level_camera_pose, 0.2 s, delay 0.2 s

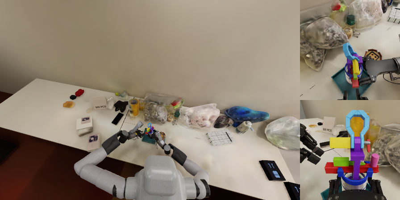R 26 1135 531, -60 22 77, 79 1 62, 62. L -50 1079 493, 57 70 44, 61 0 -79, 21. Camera 1269, 2 76 65, 100 -2 0
R507784383440522577579501562062 L487770373557570544561500421021

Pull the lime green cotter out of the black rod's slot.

R507784383440522577579501562051 L492764372559565549563502422021
